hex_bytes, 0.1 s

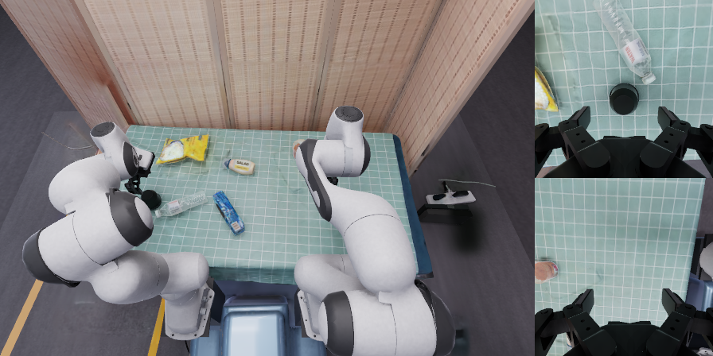R 203 883 530, 0 100 3, 0 3 -100, 85. L -485 1000 580, 1 100 2, -13 3 -99, 85. Camera 1195, 0 86 51, 100 0 0

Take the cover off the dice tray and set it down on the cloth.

8008008008008008000007C87FE8D58007FA80C000
